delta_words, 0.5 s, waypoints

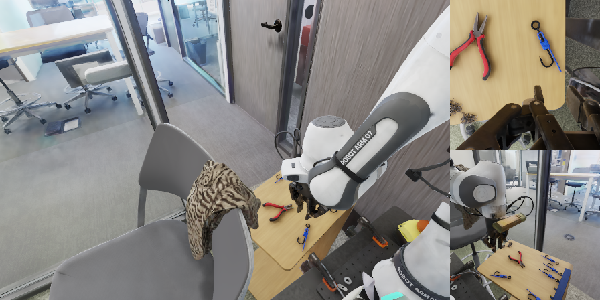R 199 648 390, -2 100 -6, 55 -4 -84, 31. Camera 840, -6 67 74, 100 9 0

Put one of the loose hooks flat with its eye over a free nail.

R right 31 down 110 away 3 tipaway 3 ccw 29 tipleft 1 close 1
